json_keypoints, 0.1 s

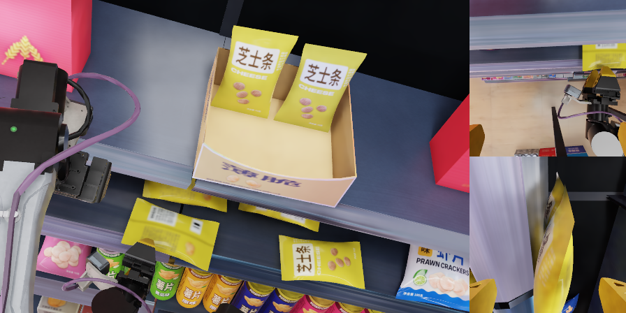R 335 172 17, 99 -11 -4, 4 0 100, 70. L 277 319 310, 46 -1 -89, -3 -100 0, 93. Camera -174 155 984, 64 -10 -76, 13 -96 24
{"right": {"points": [216.2, 185.7, 21.5, 333.6, 172.3, -28.3, 337.2, 172.6, 61.8]}, "left": {"points": [221.9, 320.2, 416.8, 275.5, 262.2, 310.3, 278.4, 375.1, 310.2]}}

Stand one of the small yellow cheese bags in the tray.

{"right": {"points": [241.9, 183.6, 26.3, 359.6, 172.4, -20.7, 363.2, 173.9, 63.7]}}
